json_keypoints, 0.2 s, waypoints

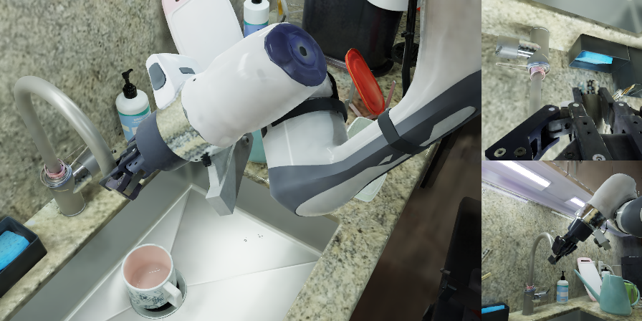R 702 126 391, 68 18 -71, -26 97 0, 23. Camera 359 401 871, 30 -59 -74, -89 -45 0
{"arm": {"points": [620.0, 103.8, 475.7, 707.8, 104.7, 391.1, 696.6, 146.4, 390.9]}}

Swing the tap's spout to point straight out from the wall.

{"arm": {"points": [621.6, 81.7, 475.7, 706.2, 95.4, 391.0, 700.7, 114.7, 391.0]}}
